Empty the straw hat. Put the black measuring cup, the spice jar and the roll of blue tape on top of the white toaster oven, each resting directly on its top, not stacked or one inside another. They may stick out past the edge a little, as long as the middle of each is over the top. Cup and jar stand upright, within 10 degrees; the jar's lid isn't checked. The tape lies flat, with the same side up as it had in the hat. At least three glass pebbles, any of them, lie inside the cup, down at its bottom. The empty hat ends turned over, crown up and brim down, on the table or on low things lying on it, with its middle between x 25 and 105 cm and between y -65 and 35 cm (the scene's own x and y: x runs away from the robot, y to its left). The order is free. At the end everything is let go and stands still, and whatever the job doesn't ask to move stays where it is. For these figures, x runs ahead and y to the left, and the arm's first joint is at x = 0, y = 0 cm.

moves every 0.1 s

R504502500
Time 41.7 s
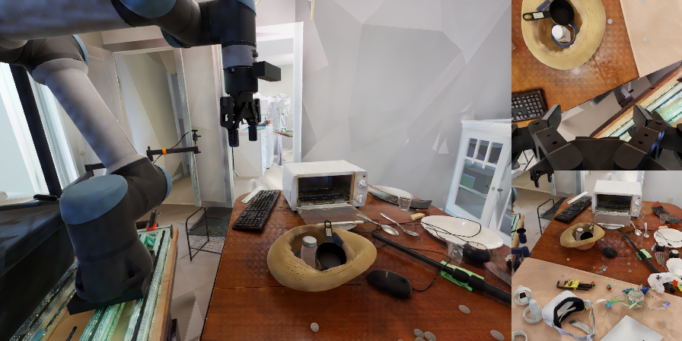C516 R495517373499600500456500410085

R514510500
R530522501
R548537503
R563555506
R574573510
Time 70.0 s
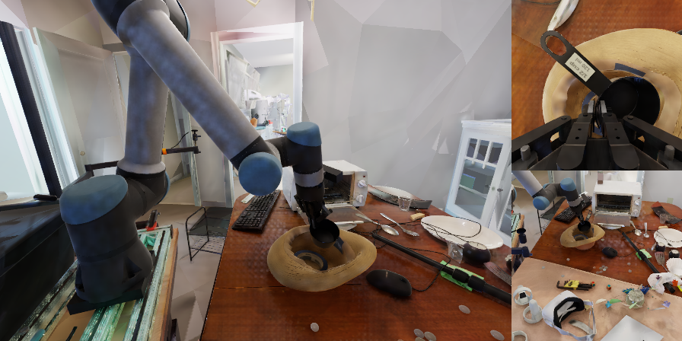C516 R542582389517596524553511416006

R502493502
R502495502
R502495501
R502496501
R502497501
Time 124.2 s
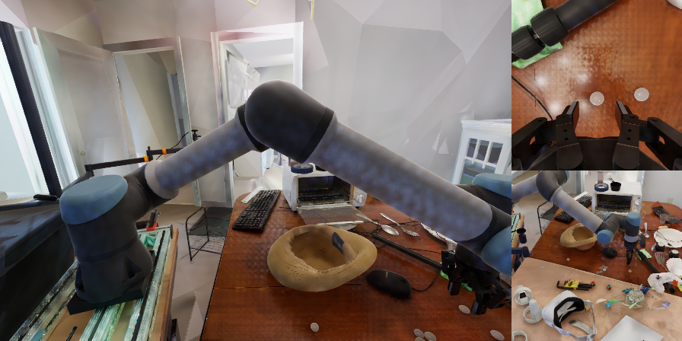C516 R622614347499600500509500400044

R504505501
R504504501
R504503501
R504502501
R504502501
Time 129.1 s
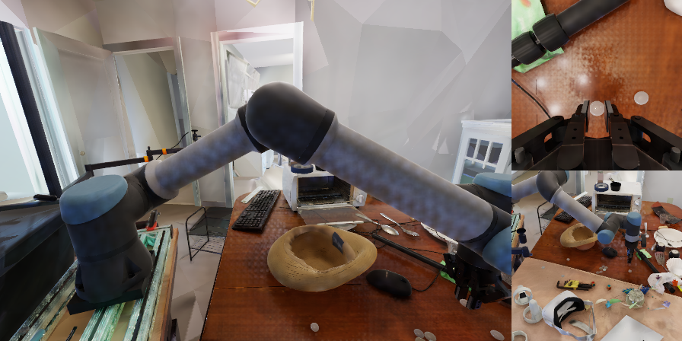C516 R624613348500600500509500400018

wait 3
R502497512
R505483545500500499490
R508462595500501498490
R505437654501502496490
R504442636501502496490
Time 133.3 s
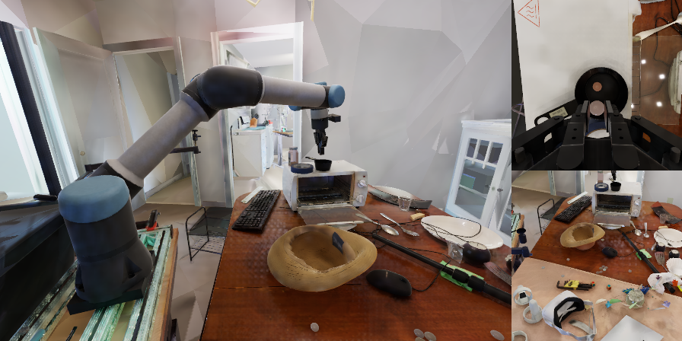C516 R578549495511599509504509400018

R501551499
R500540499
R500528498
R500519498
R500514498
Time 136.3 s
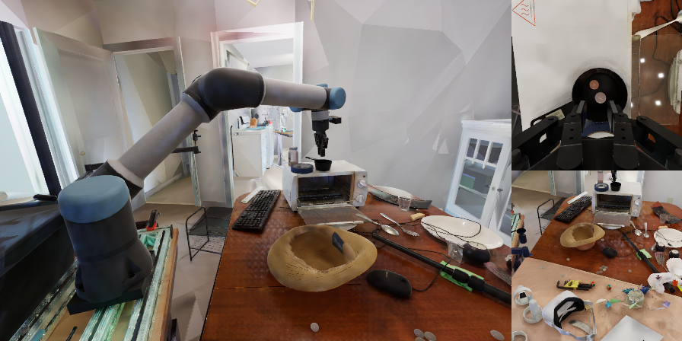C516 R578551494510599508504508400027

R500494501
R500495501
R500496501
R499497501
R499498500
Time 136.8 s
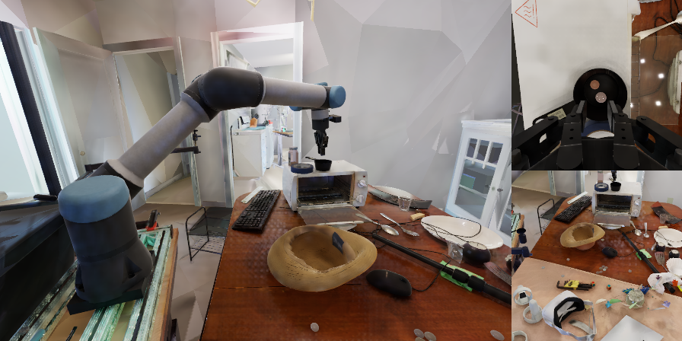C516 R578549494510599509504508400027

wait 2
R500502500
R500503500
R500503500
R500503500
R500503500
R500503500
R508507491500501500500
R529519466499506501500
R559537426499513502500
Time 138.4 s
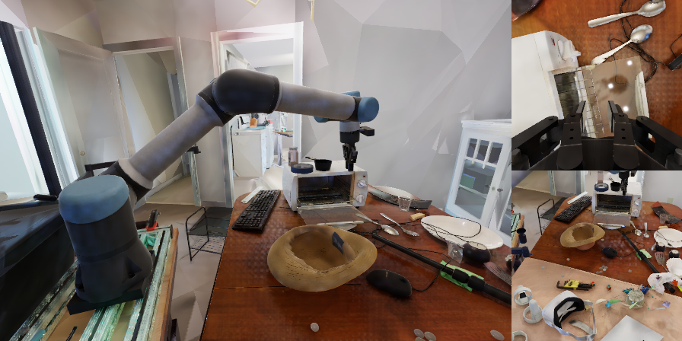C516 R602563462509599505485507401027

R570563350498522504500
R554552377499518503500
R540541404499514502500
R545556362499520503500
R534545390499516503500
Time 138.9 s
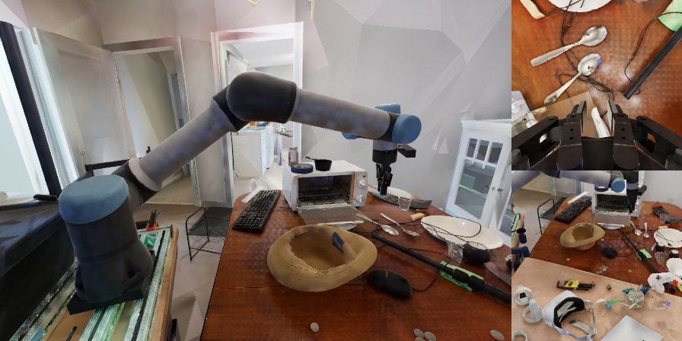C516 R619577427507600503468505405027

R539565334499523504500
R528553366499519504500
R519541397499514503500
R515553364499519504500
R510542393499514503500
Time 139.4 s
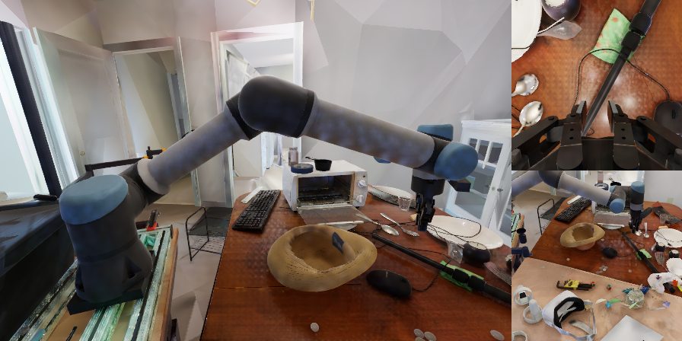C516 R628592389505600501451503413027

R505557353499520504500
R501546383499516503500
R495553364500519504500
R493540397500514503500
R489542394500515503500
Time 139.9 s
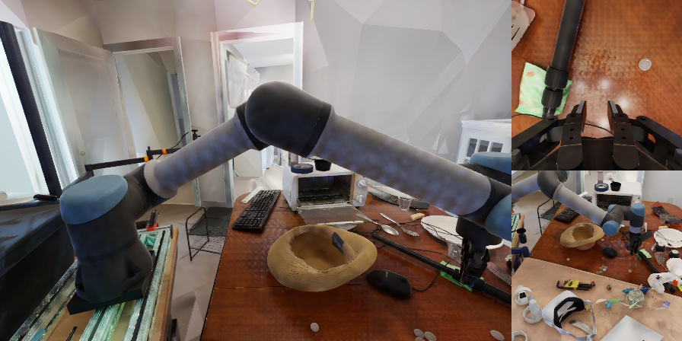C516 R629605353502600500436501423027

R488535412500512503500
R490527436500509502500
R492519458500506502500
R495512476500503501500
R497508487
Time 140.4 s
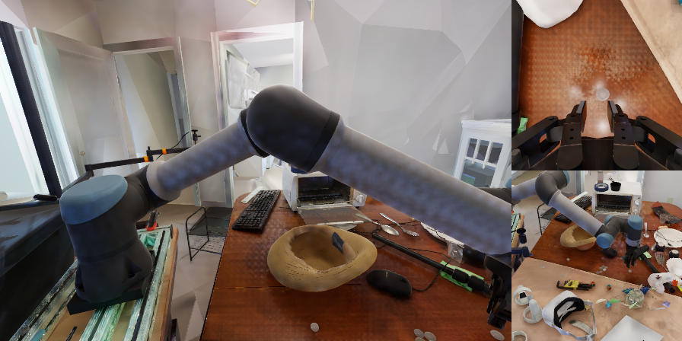C516 R627611336500600500430500428027

R498506492
R498505495
R498504496
R498503498
hold
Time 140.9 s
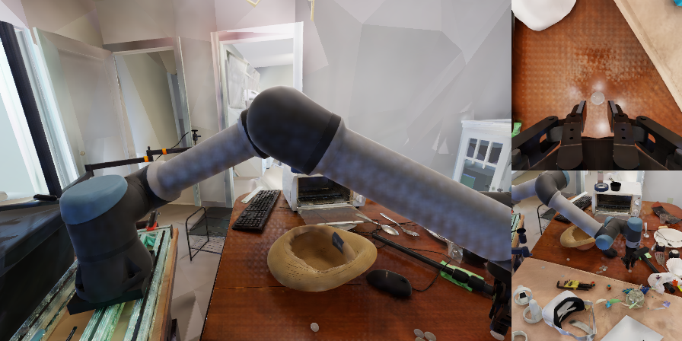C516 R626613333500600500430500429027

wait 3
R501498501
R501498501
R501498501
R501498501
R501498501
R501498501
R502500500500500500517
R502502500500500500517
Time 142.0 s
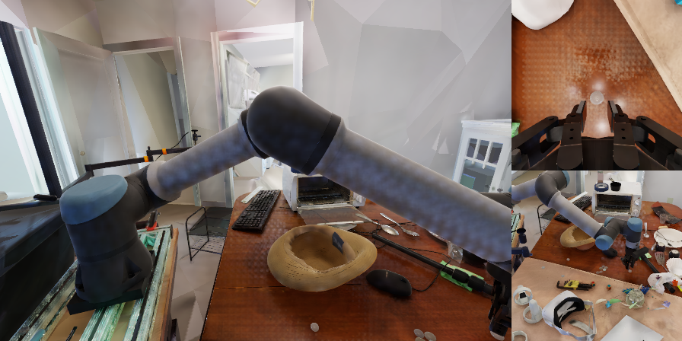C516 R626613333499600500430500429027

R502504499500500500517
R502507499500500500517
R501508499
R501508499
R501508499
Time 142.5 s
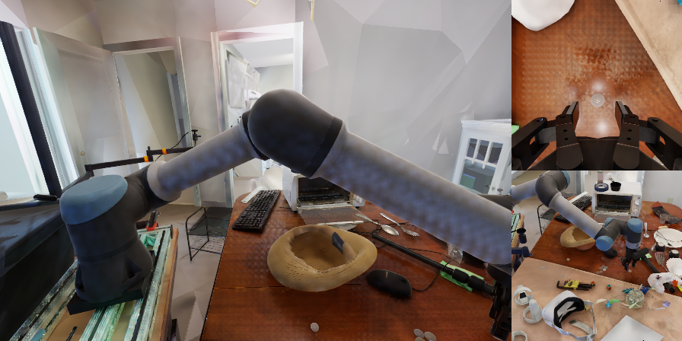C516 R626614333499600500430500429044

R501507499
R501506499
R501506498
R501506498
R501506498
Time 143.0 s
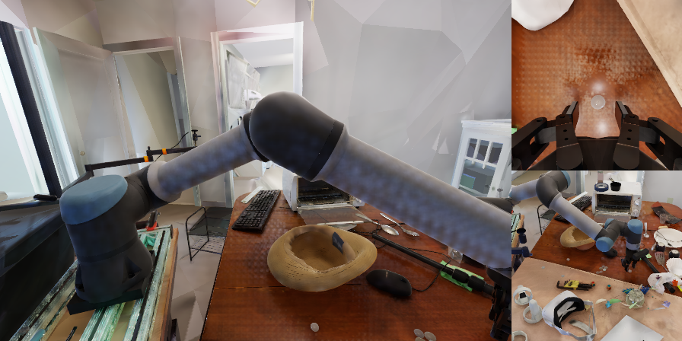C516 R626616333499600500430500429044

R501506498
R501506498
R501506498
R501506498
R501505498
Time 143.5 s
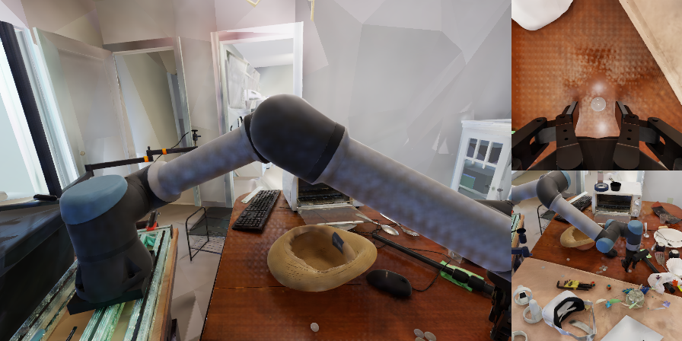C516 R627617333499600500430500429044

R501505498
R501505498
R501504498
R501503498
R500502498
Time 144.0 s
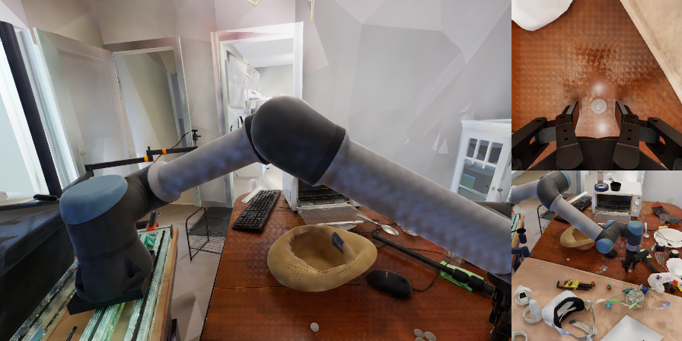C516 R627618333499600500430500429044

R500502498
R500502498
R500502498
hold
hold
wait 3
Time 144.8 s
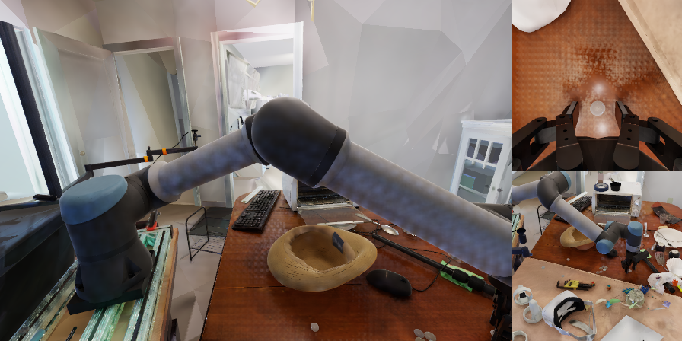C516 R627618333499600500430500429044

R500499500500500500460
R500499500500500500460
R500499500500500500460
hold
R500499500500500500471
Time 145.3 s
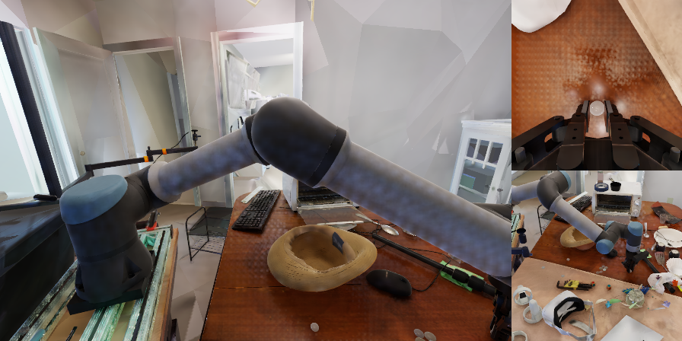C516 R627618333499600500430500429017

R500499500500500500483
R500499500500500500483
R500499500500500500483
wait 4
R500493500
R500487500
R500481500
R500477500
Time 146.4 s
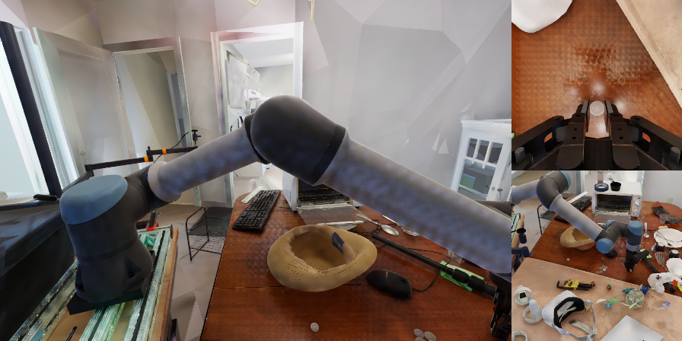C516 R627616333499600500430500429017

R500479500
R500484500
R500489500
R500494500
R500496500
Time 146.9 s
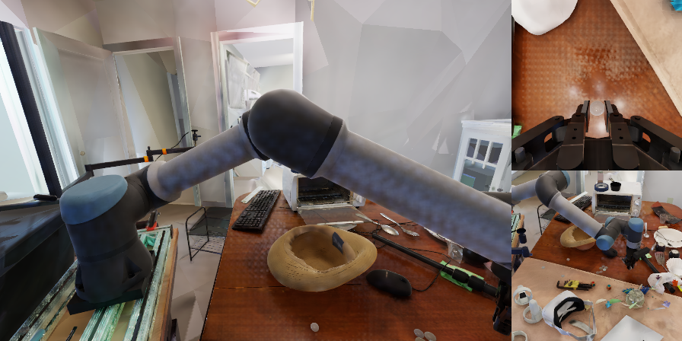C516 R627613333499600500430500429017

R500497500
R500497500
hold
hold
hold
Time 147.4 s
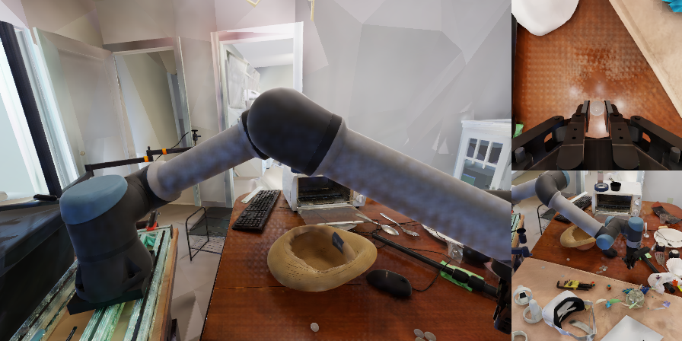C516 R627612333499600500430500429017

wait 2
R503497513
R508484549500498499490
R513464604500495497490
R513465599500495497490
R511446651500493496490
R507456621500494497490
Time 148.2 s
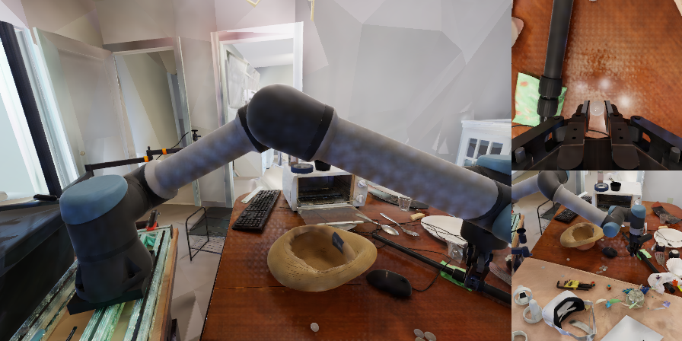C516 R629603357501600500433501426017

R497438672501492496490
R495450638501493496490
R494461605501495497490
R478445649502493496490
R481456619502494497490
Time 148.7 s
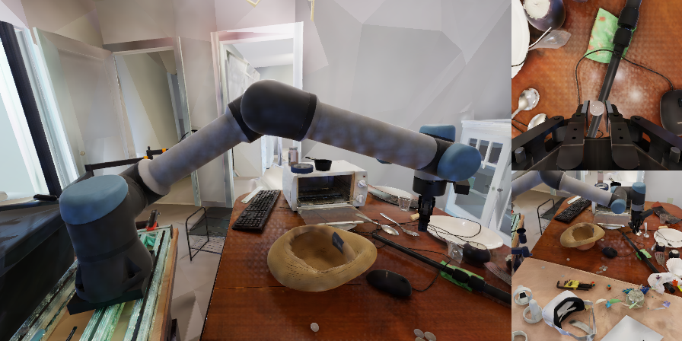C516 R627589397504600501438504422017

R483464596501495497490
R462446643502493497490
R468456615502494497490
R473464594502496498490
R448448635503493497490
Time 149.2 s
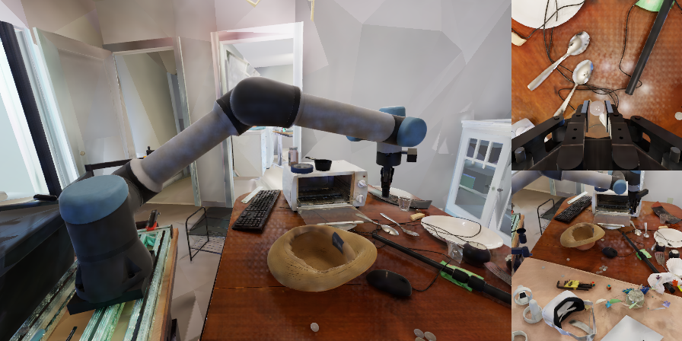C516 R619577432507600503442506418017

R457458607502495498490
R428440649503492497490
R440452617502494497490
R453463588502495498490
R438456601503494498490
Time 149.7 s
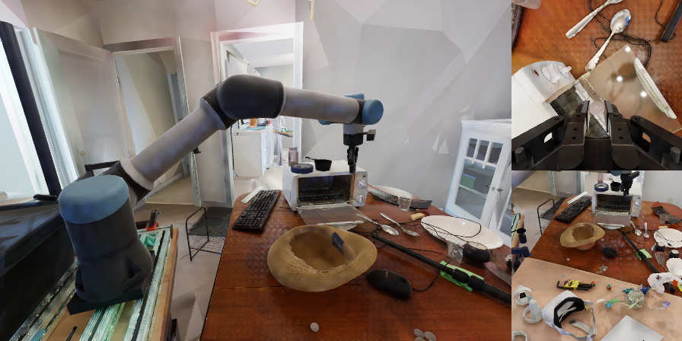C516 R602563466509599506448509415017

R428453606503494498490
R438460589503495498490
R444465576502496498490
R463476550502497499490
R477485531
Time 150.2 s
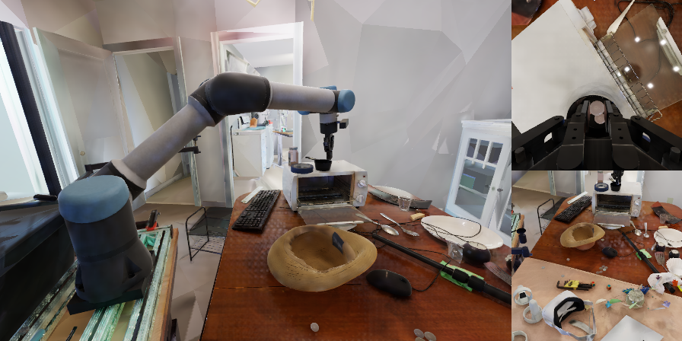C516 R586553490510599508452512413017

R487490518
R494494510
R497496506
R498496504
R499497503
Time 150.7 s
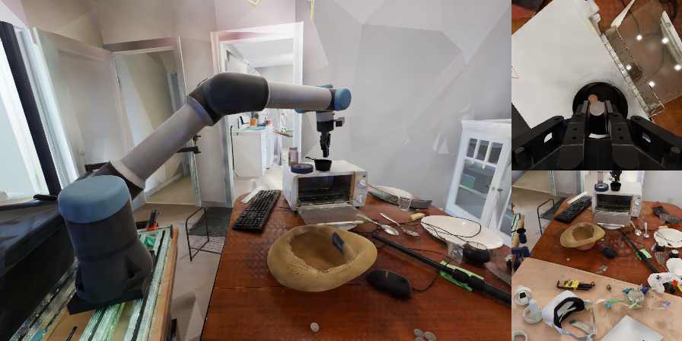C516 R583552493510599509453513413017

R499498502
hold
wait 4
R501512500
R501532500
R501543499
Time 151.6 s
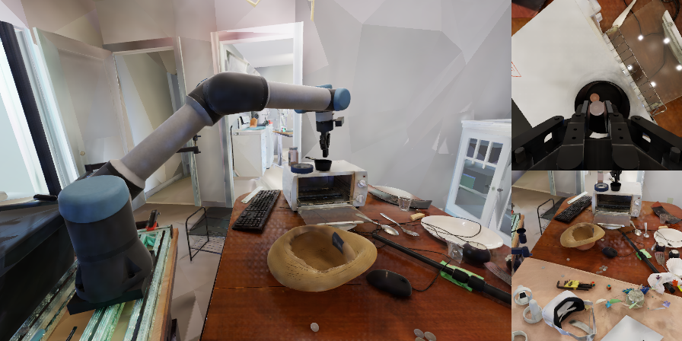C516 R583553494511599510453514413017

R500540499
R499533499
R499524499
R499517498
R499513499
